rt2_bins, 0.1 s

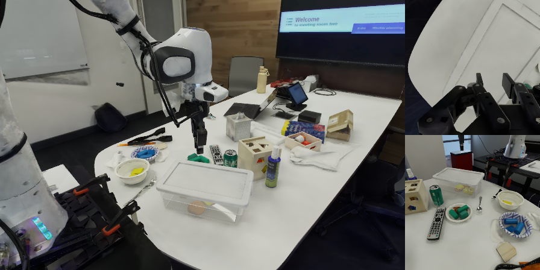R 448 -136 281, 0 1 -100, 57 82 1, 35. Camera 13 -581 631, 64 63 -44, 69 -72 -2

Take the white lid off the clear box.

0 125 125 120 129 127 115 153
